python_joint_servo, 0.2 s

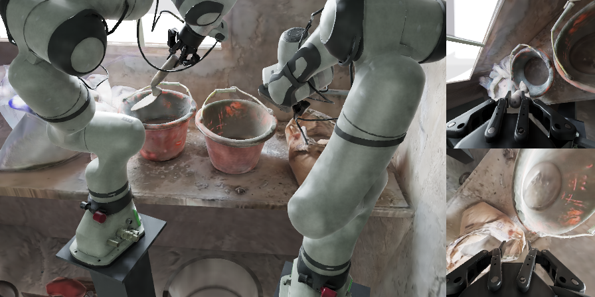R joints 64 -9 -41 -143 -34 158 -106, 511 -80 236, 43 8 -90, 33 91 24, 54. L joints 10 -34 -30 -136 24 102 -10, 387 290 408, 14 62 -77, -17 -75 -63, 29. Camera -624 -311 849, 76 32 -56, 39 -92 0
right.servo_j([1.118, -0.162, -0.713, -2.496, -0.591, 2.760, -1.853])
right.gripper.move(0.054)
left.servo_j([0.178, -0.599, -0.531, -2.381, 0.421, 1.787, -0.167])
left.gripper.move(0.029)

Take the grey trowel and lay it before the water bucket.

left.servo_j([0.119, -0.696, -0.574, -2.486, 0.433, 1.784, -0.179])
left.gripper.move(0.000)
